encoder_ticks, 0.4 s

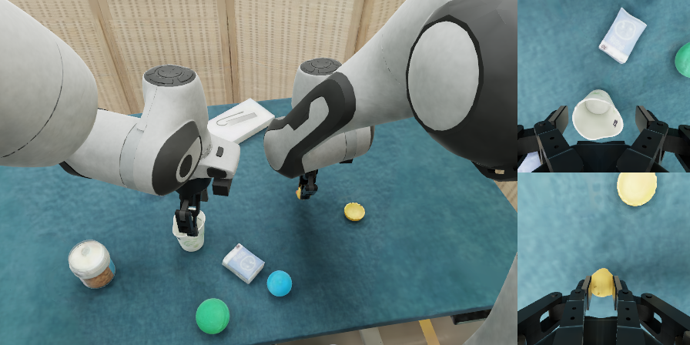R joints -1 21 11 -131 -9 151 63, 519 -148 62, 0 -1 -100, -100 0 0, 23. L joints -49 1 27 -147 -1 147 35, 416 84 125, -1 0 -100, -98 20 1, 76. Camera -29 -12 771, 65 -4 -76, -6 -100 0
2036,2282,2177,555,1943,3766,2764,23,1496,2058,2351,378,2036,3721,2452,76

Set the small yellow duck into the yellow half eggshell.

1971,2204,2180,490,1981,3755,2674,0,1464,2087,2302,363,2017,3765,2549,76
